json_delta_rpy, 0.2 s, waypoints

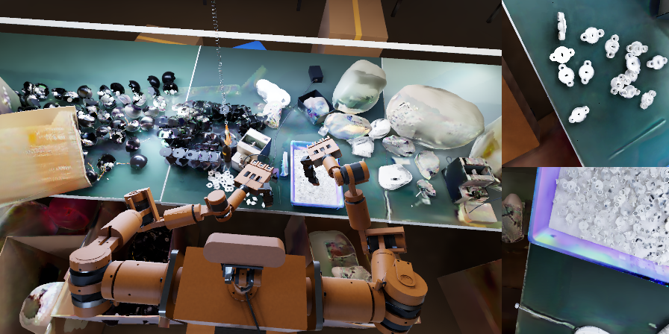R 547 -308 163, -57 -35 -74, -67 72 17, 114, tips -130 -32 146, -226 -161 107, -204 -194 104, -175 -220 94. L 461 -64 83, -43 -10 -90, 84 32 -44, 111, tips -133 43 140, -206 169 111, -180 198 110, -150 222 100. Camera -100 -12 1269, 52 2 -86, 8 -100 2

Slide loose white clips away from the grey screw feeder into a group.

{"right": {"position": {"x": -1.0, "y": -1.1, "z": -3.4}, "rotation": {"roll": 0.0, "pitch": 0.4, "yaw": 0.2}, "thumb": {"thumb_x": -0.1, "thumb_y": -0.3, "thumb_z": -0.2}, "middle": {"middle_x": 0.3, "middle_y": 0.4, "middle_z": -0.4}, "ring": {"ring_x": 0.2, "ring_y": 0.1, "ring_z": 0.1}}, "left": {"position": {"x": 7.7, "y": 8.7, "z": -7.1}, "rotation": {"roll": 4.8, "pitch": -4.5, "yaw": -2.1}, "grip": 0.91, "thumb": {"thumb_x": -0.7, "thumb_y": 0.5, "thumb_z": -0.4}, "index": {"index_x": -0.4, "index_y": 0.2, "index_z": -0.8}, "middle": {"middle_x": -0.5, "middle_y": 0.3, "middle_z": -0.9}, "ring": {"ring_x": 0.6, "ring_y": -0.6, "ring_z": 0.5}}}
